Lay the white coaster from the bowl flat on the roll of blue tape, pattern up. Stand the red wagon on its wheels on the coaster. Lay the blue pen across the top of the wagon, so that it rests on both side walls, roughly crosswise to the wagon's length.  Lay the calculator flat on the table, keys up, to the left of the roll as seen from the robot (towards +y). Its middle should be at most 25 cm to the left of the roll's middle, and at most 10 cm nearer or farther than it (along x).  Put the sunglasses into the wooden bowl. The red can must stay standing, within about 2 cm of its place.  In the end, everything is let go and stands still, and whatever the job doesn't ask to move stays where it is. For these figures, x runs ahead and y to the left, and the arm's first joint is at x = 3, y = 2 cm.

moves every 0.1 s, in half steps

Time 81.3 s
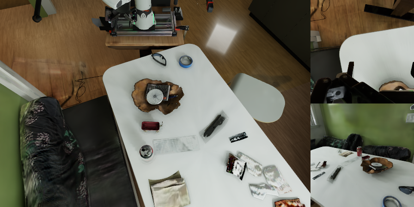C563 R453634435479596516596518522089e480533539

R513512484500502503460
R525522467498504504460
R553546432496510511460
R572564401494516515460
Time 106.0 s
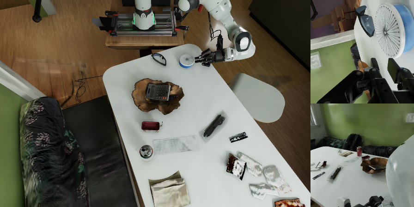C563 R566698437403525501524595480028e549620488

R471436429501496486505
R440440394504494479500
R413456370506490469500
R395466364510486464500
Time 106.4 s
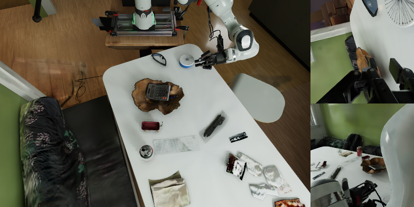C563 R561691420406534497534592481030e545607482

R390472370510484461500
R392474379510480458500
R397474388509478457500
R402476391509478457500
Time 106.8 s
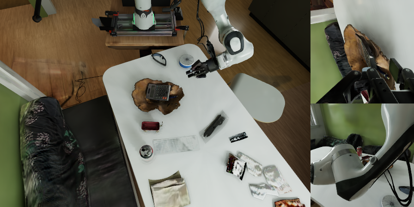C563 R545688397415551491552585489030e532587473

R408482399509478457500
R415488404507480458500
R432506422505484465500
R447522437505486471500e444458488
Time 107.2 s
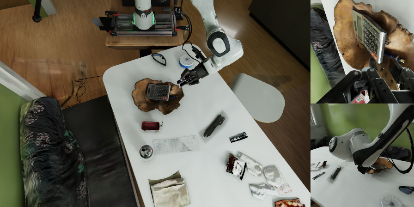C563 R531686380426566486567574497030e520576469

R472534466502490477500
R490538485502492483500
R503526500500496487500
R508514504498498491500
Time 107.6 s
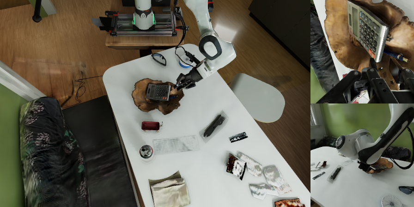C563 R528691376431570484571570502030e517575467

R507506502498500491500
R506504501498500494500
R506502501498500494500
R506502501498500494500
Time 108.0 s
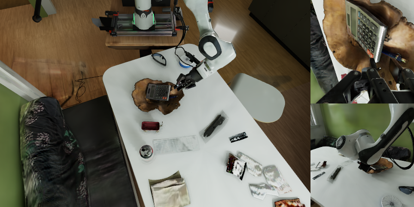C563 R529691376431571484572570502030e516575467

R504500502498502494500
hold
hold
R497498503
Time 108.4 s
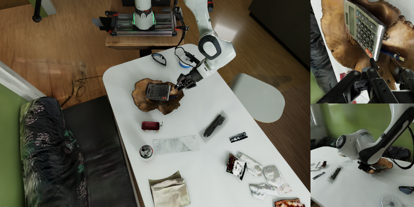C563 R529691376432572483573569502030e516574467

hold
R500502503
R503504503
R503504503
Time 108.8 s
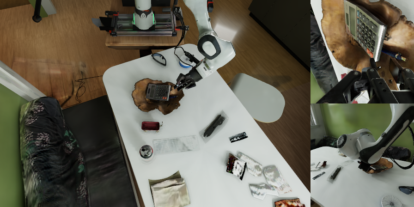C563 R528691376433572483573568501030e516574467

R503502503
R504502502
R504502502
hold
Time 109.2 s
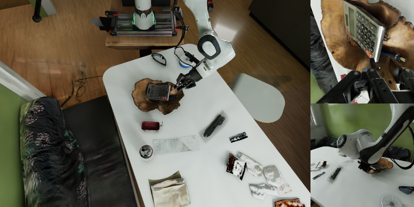C563 R529691376433572484573568501030e516574467

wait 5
R488514494
R474528490501502502500
R460544486501504502500
R452558482
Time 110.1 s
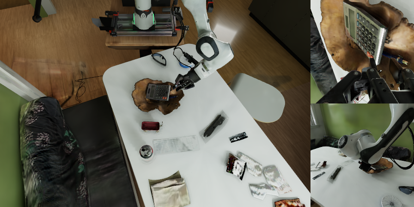C563 R526694376433572485573568500030e515575466

R455556482
R462550482
R477532485
R489518486
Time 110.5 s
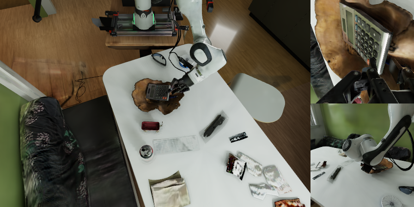C563 R521700375433573487574568500030e514578464

R496508488495498504500
R497506487495498504500
R496506488495496504500
R498504488495496504500
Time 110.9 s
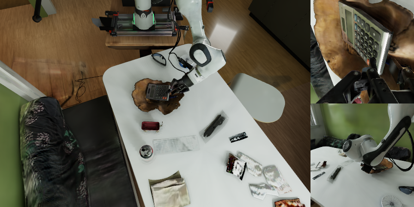C563 R520701375433573486573568499030e514578464

R492508491
R489512493
R487512493
R485512494
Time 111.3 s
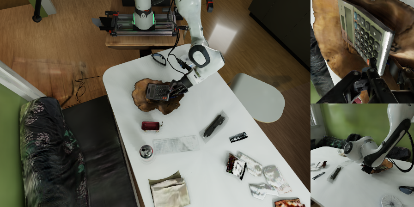C563 R519702374432572485573569499030e514579463

R485510494
R486510496
R485510497
R485510497
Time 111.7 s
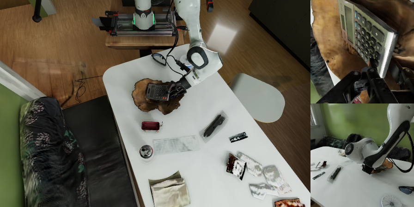C563 R517704373432571484572569499030e514580463

R487508497
R492504499
R494504502
R496504501
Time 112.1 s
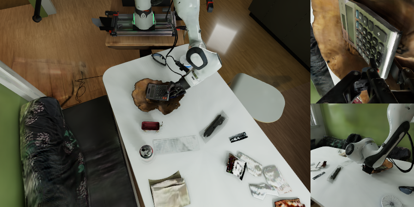C563 R516704373431571484572569499030e514580463

R496504501502500499471
R496504501502500499471
R497504503502500499475
R497502503502500499479
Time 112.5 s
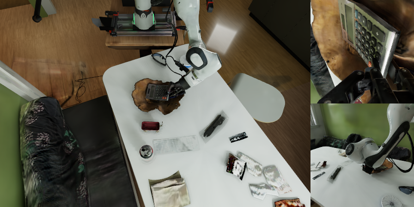C563 R516704373432571484572569499022e514580463

R497502503502500499479
R497502503502500499479
R497502503
R497502503
R498502504
R498502504
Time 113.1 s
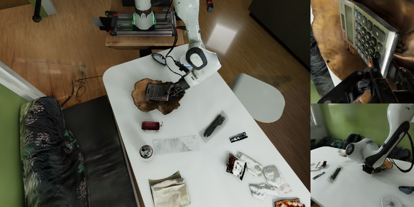C563 R516704372432571484572569499022e513580462

R498502504
R498502504
R498502504
R498502504
R498502504
R498502504
R498502504
R498502504
R494482502
R488462502
R481436502
R474414503
R475392507503496500490
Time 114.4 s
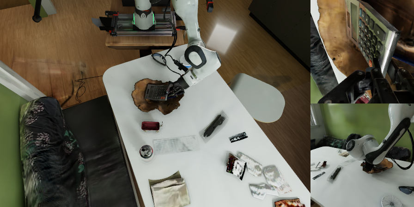C563 R513699370432572484573568498020e511576463

R477378513503490500481
R487352518503476500482
R495328522500464500484
R525338547497444500487
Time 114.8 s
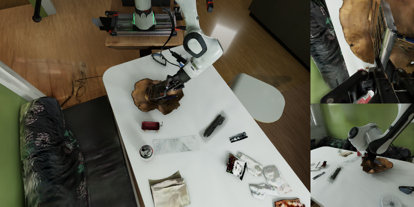C563 R512681368435572475573568505013e507564470

R549354573496432498488
R574398605494424499488
R588432624494420499488
R594464632494420502490
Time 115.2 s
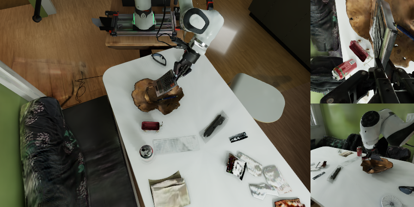C563 R525668377451571450567567530013e502549485

R597480633493424501490
R599492629492426499490
R601496622490428498490
R603496615487430497490
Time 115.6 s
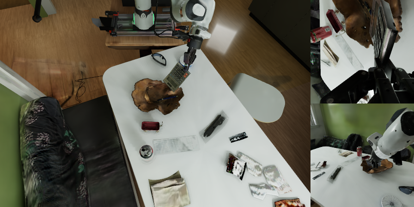C563 R543672395477570433551568553013e500543495

R604496609486432496490
R608496605486432496490
R614496603486434496490
R619496602486436496490
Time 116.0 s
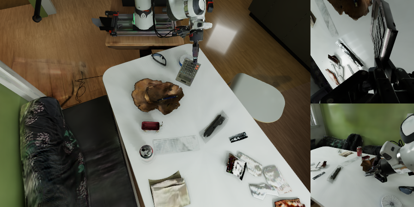C563 R560676413505567426529570566013e501541499

R623496601485438494490
R623500598487442493490
R622504594488446494490
R606516574488456494490
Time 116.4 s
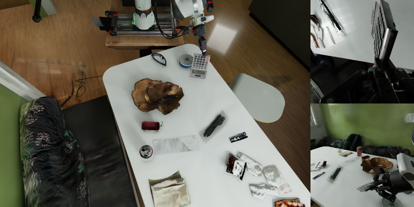C563 R577679430529565430508572569013e505542500

R591526555488464494490
R564530528489476493490
R546530509491486495490
R532514492493494495490
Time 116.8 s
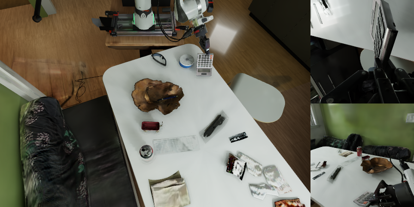C563 R584686438539564433499573569013e509544498

R527498486493498495490
R526486481492498493490
R526480481492500493490
R523478481492500493490
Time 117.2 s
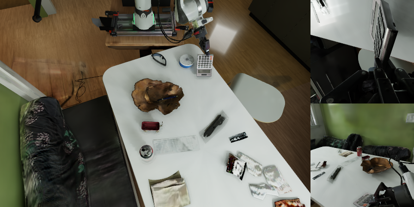C563 R585687438540563434498573569013e510545496

R522480482492502493490
R517484486493500495490
R512490493
R505496496
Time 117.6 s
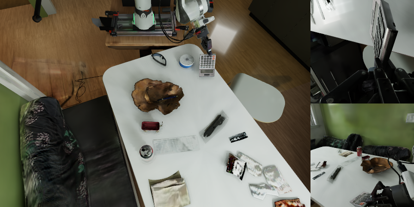C563 R588685436542561432500575567013e510545497

hold
R497500497
R496502498
hold
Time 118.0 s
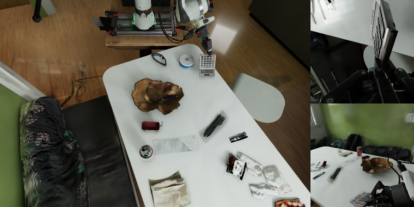C563 R588685435541560432500575566013e510546497

hold
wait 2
R501518502
R500536500
R500548503
